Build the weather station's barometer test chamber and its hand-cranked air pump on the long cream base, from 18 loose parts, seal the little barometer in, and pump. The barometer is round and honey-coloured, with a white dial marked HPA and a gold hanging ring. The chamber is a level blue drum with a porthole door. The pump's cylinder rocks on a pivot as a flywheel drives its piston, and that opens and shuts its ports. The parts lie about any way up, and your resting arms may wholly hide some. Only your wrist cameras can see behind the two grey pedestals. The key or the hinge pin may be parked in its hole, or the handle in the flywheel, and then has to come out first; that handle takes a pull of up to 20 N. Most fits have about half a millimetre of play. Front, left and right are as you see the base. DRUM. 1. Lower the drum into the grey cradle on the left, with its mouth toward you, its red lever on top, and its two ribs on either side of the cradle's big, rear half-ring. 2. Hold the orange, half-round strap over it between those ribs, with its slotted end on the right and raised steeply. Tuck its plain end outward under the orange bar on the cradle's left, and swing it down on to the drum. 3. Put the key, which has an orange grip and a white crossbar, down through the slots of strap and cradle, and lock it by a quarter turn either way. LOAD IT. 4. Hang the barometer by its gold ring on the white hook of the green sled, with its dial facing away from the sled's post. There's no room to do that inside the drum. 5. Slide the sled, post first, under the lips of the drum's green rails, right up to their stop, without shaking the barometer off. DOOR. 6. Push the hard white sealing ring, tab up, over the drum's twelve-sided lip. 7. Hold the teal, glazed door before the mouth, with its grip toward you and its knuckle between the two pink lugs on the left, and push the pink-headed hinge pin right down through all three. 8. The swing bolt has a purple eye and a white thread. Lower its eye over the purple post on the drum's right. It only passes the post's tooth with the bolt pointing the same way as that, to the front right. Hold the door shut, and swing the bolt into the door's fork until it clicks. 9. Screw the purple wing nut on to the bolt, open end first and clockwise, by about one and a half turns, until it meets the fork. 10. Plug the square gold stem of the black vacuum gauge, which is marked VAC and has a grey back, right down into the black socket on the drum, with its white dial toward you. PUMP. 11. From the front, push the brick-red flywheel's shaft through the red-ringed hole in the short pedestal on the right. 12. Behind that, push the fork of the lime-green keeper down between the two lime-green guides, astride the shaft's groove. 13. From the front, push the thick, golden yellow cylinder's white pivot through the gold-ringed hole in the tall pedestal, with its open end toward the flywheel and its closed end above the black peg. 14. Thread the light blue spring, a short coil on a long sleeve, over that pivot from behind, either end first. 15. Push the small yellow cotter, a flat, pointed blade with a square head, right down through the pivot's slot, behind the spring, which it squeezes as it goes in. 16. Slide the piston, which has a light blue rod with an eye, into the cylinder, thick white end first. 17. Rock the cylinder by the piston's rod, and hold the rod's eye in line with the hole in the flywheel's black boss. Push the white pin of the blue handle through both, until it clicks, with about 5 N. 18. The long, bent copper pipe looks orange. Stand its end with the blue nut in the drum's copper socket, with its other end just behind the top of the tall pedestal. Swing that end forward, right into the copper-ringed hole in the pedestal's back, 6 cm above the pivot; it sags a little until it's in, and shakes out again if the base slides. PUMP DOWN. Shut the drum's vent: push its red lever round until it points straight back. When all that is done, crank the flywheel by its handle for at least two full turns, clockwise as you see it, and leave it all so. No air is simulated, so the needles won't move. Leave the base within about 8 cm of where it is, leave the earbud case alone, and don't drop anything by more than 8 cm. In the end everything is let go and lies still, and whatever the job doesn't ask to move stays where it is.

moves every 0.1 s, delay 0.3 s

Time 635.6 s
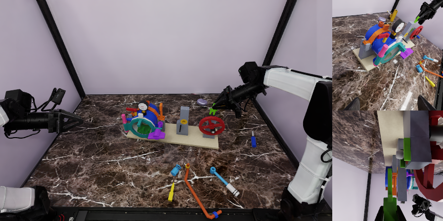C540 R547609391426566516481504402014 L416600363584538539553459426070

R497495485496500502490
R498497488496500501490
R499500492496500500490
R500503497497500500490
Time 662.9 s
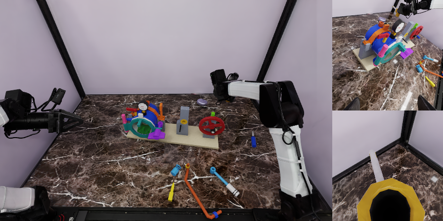C540 R585623436555552565575502434035 L416600363584538539553459426070

R466460466514498512490
R466461468515499514490
R477467477513500511490
R477468477513500512490
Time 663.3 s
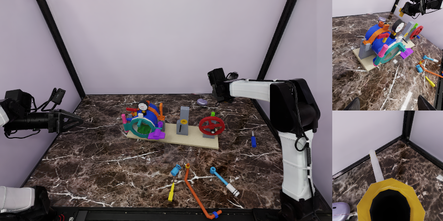C540 R576618427550552570578509438035 L416600363584538539553459426070

R476469475514500513490
R472469469515500515490
R476469477514500513490
R475467477515500515490
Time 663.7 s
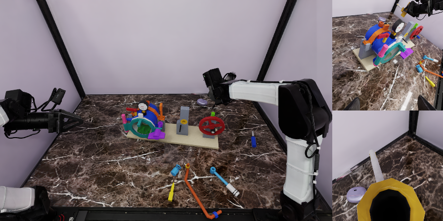C540 R568615420544552573578519440035 L416600363584538539553459426070

R477469475515500517490
R474472467514500518490
R479473474512500515490
R477472474513499517490
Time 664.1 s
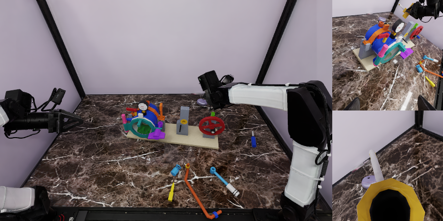C540 R559612413537550578576531444035 L416600363584538539553459426070

R480475472513500518490
R478479465512499519490
R473477461513498521490
R472476460513498524490
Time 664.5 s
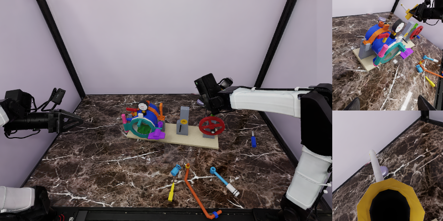C540 R552609405529549582573543448035 L416600363584538539553459426070

R477477463512499523490
R480480463511499524490
R480483462510499525490
R483485465509499524490
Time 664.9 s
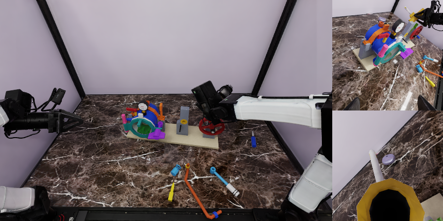C540 R543607392518547586568558454035 L416600363584538539553459426070

R483487464508498525490
R483488463508498527490
R487489468507499524490
R486491466506498526490
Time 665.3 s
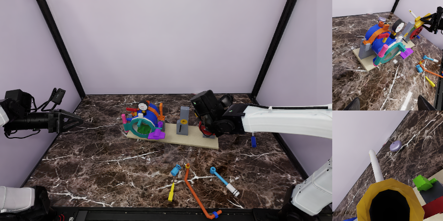C540 R536607381506545589558571460035 L416600363584538539553459426070

R485492465505498527490
R489493470504499524490
R487496468503498525490
R486498467502498528490
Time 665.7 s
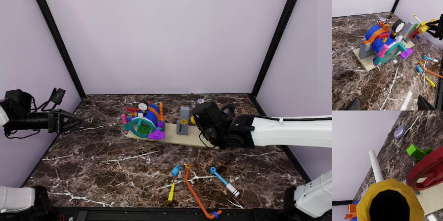C540 R531608370495543590546581464035 L416600363584538539553459426070

R489499472502498524490
R484504474501498524490
R479507478501498524490
R478511479500498524490
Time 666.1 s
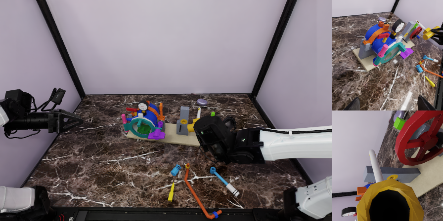C540 R527611359483541590533588466035 L416600363584538539553459426070

R475518486500498519490
R476518495500500515490
R477516500501501512490
R479512500502500511490
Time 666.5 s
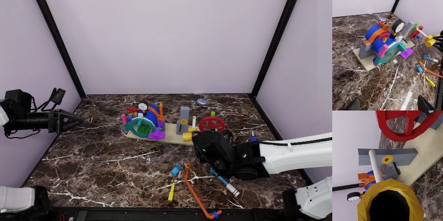C540 R521617353475539589520592465035 L416600363584538539553459426070

R484505499502500510490
R488501502502500509490
R492499504502500508490
R493500505502500507490
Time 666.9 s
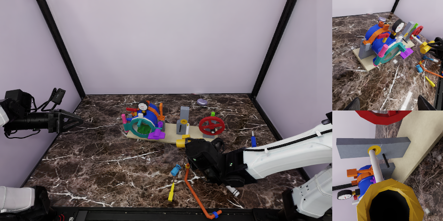C540 R516625353473539588516592465035 L416600363584538539553459426070

R494501506502500506490
R495502505501500505490
R496502506501500505490
R496501507501500504490
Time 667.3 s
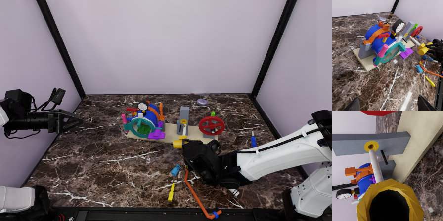C540 R513626354472537589513593465035 L416600363584538539553459426070

R496499505501499504490
R496497503501498504490
R496495501501498504490
R496494501501498504490
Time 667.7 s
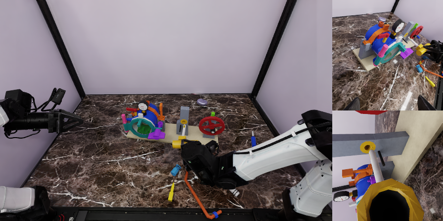C540 R513629356474537589513593465035 L416600363584538539553459426070

R497496501501498503490
R497496501501498503490
R497497500501498503490
R499498500
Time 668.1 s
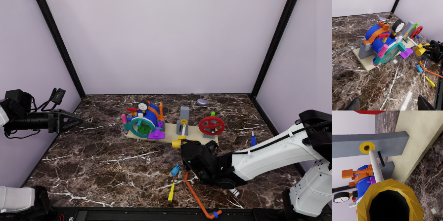C540 R513628356473536589511593466035 L416600363584538539553459426070

hold
hold
hold
hold
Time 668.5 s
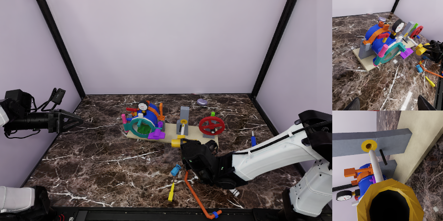C540 R512628356471535589510594467035 L416600363584538539553459426070

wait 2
R500499502
R500498505
R501498508
R501498509501500499490
R500498507
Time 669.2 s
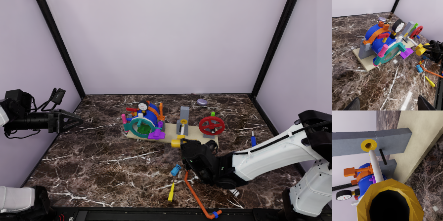C540 R512628357471535589510594466035 L416600363584538539553459426070

R498498503
R497499501
R498500500
R498500500
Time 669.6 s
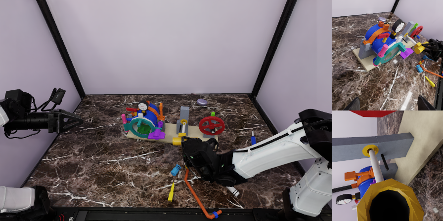C540 R513627359471535589510594467035 L416600363584538539553459426070

hold
hold
hold
R499501501
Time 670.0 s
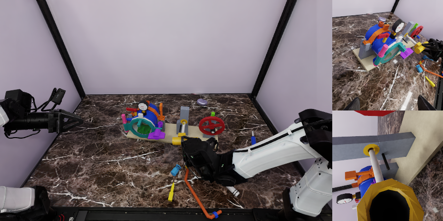C540 R513627359471534589510594467035 L416600363584538539553459426070

R499501502
R499501502
R499501502
R499500502
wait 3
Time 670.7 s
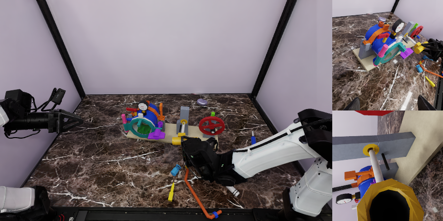C540 R513627359471535589511594467035 L416600363584538539553459426070

R498498501
R499498501
R499498501
R499498501
R499498500
R498498500
R498498500
R497497499
R497497498
R498499498
hold
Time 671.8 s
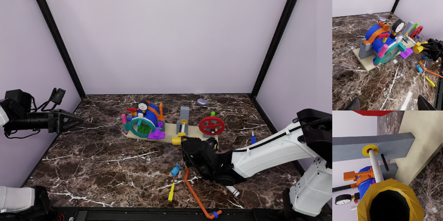C540 R513627360471535589511594467034 L416600363584538539553459426070

hold
hold
hold
R501502499
R502502499
R502502499
R502502499
R502502499
R502502500
R502502500
R502502500
R502502500
R501502499
R501502499
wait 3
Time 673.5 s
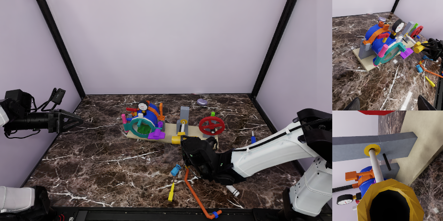C540 R513627360472534590510594467034 L416600363584538539553459426070

R501501501
R502501503
R502501503
R502501503
R501501502
hold
R500501502
R501501503
R501501503
R500501502
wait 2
R500500501
R500499503
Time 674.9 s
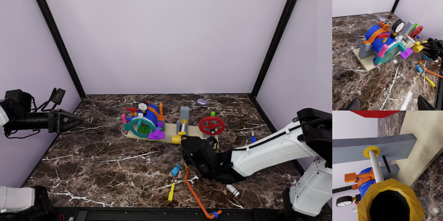C540 R513627361472535589510594467034 L416600363584538539553459426070

R501499503
R500499502
hold
hold
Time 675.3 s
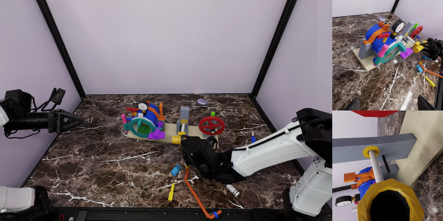C540 R513627361471535589511594467034 L416600363584538539553459426070

hold
R498499503500499501490
R497498506500499502490
R498498510
R498498511
R498498511
R498498512
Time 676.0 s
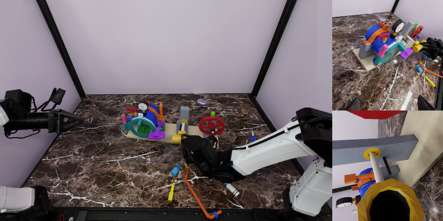C540 R513627363471534589510594467034 L416600363584538539553459426070

R498498512
R498498512
R498499513
R498499513
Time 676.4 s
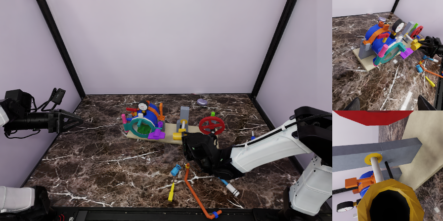C540 R514627366470534589509594467034 L416600363584538539553459426070

R498498514
R498498514
R498499514
R498499514
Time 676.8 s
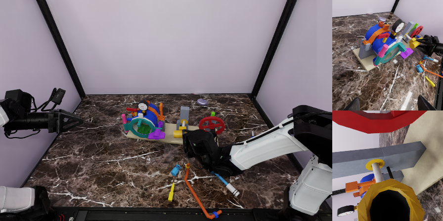C540 R515627369470533589509594468034 L416600363584538539553459426070

R498499514
R499499514
R499499514
R499499514
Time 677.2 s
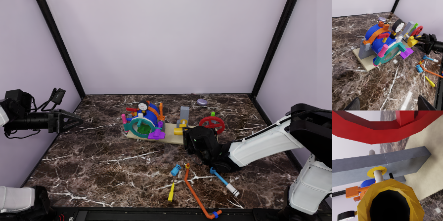C540 R515627373470533589508594468034 L416600363584538539553459426070

R499499514499500498490
R500499513
R501499512500501498490
R501499510
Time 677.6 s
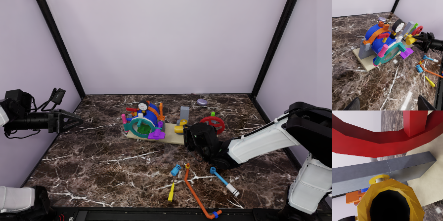C540 R516627376469533589508594468034 L416600363584538539553459426070

R502498509500503498490
R503498509500503499490
R503497509500503499490
R503497508500503499490
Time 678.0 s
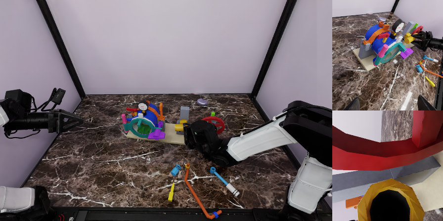C540 R516627378469533589509594468034 L416600363584538539553459426070

R503497507500503499490
R503497507500503499490
R503497506500503499490
R503497506500503499490
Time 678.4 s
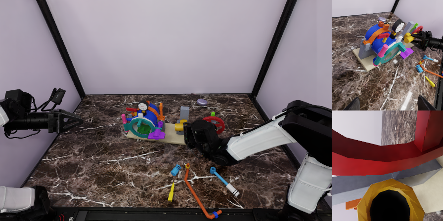C540 R516627379470533589509594468034 L416600363584538539553459426070

R502497506500503499490
R502497505500503499490
R502497505
R503497505
R503497504
R503497504
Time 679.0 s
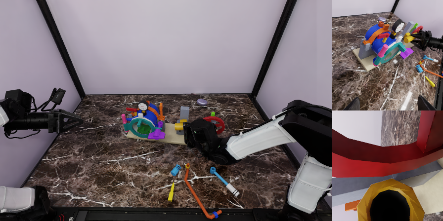C540 R516627379470534589510594467034 L416600363584538539553459426070

R503498504
R503497505
R503497505
R503497504
R502499503
R501500502500501500490
R501500502500501500514
R501500502500501500506
R501500502500501500505
hold
R497502497
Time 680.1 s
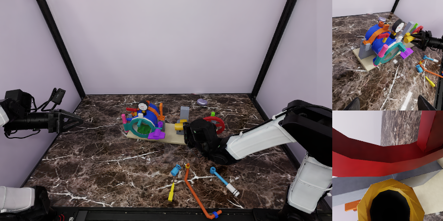C540 R517627380471534589510594467043 L416600363584538539553459426070

R497501497
R497501497
R501500491499499499500
R504500485499500498500
R505500486
R506497482
R508497481499499500500
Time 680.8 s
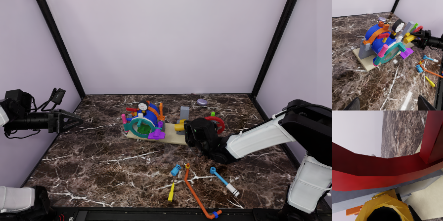C540 R518627381473534590510594467040 L416600363584538539553459426070

R509497480
R507499484
R506500485
R507501486
